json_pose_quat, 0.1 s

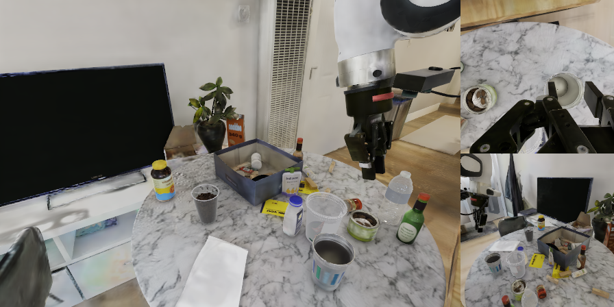R 343 134 345, -32 6 -95, 15 99 1, 35. Camera 264 596 583, 65 -61 -46, -69 -72 -2
{"arm": {"position": [0.343, 0.134, 0.345], "rotation": [0.163, -0.072, -0.984, -0.017], "gripper": 0.035}}

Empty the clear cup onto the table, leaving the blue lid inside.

{"arm": {"position": [0.374, 0.123, 0.317], "rotation": [0.212, -0.059, -0.975, -0.011], "gripper": 0.036}}
